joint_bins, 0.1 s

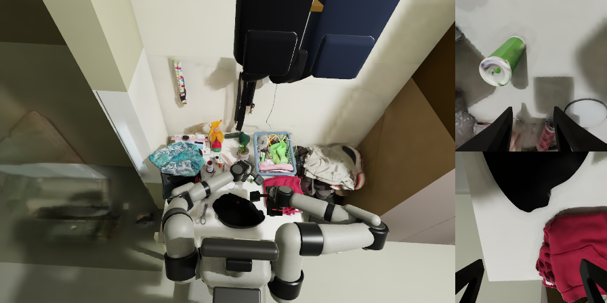R joints -55 72 -75 -142 -6 58 -58, 301 -181 148, -1 0 -100, 100 -2 -1, 89. L joints -38 9 -57 -82 -54 22 -77, 503 -61 52, 17 -2 -99, -81 57 -15, 38. Camera -140 40 1215, 57 -1 -82, 2 -100 3

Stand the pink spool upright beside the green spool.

128 128 128 128 128 128 128 253 126 129 127 130 126 126 128 111
